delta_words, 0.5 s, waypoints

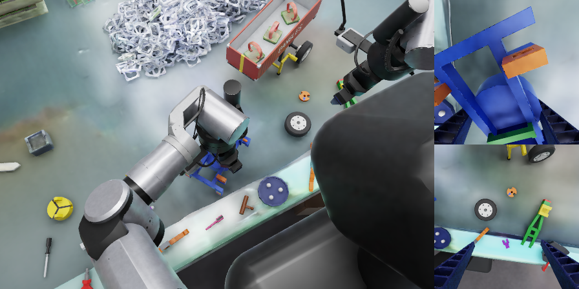R 321 715 414, -16 97 20, 78 0 63, 103. L 8 870 294, 0 100 -1, -60 1 80, 86. Camera 918, 0 94 35, 100 0 0

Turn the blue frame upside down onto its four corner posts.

R right 0 L right 2 up 2 away 5 cw 21 close 41
